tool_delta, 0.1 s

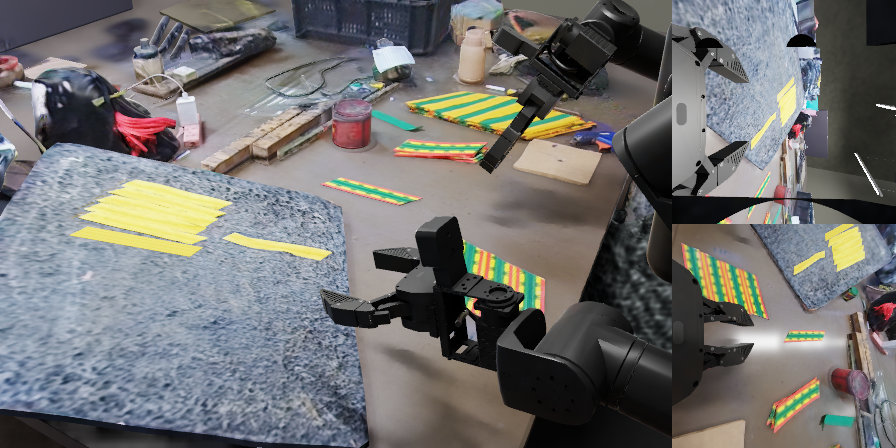R 283 585 1057, -47 88 2, 45 22 87, 35. L 8 566 705, -74 28 61, 64 3 77, 108. Camera 701, 0 56 83, 100 0 0

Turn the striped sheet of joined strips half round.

R475474513494488503499
